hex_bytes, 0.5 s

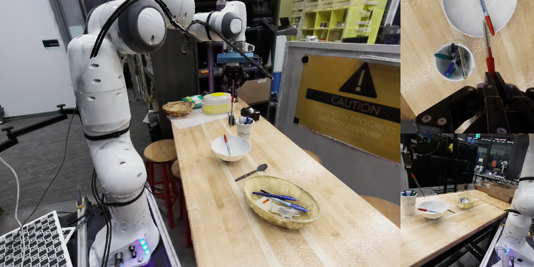R 133 268 891, -1 100 0, -97 -1 23, 7. Camera 543, -3 46 89, 100 6 0

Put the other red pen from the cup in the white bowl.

8BA8D7B2DAE4B5571DFE9
